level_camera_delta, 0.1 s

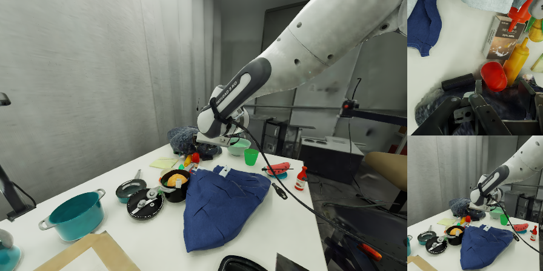R -13 293 619, -28 88 39, -96 -26 -9, 48. Camera 410, 0 33 94, 100 1 0

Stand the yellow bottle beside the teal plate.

R454498505496511502501
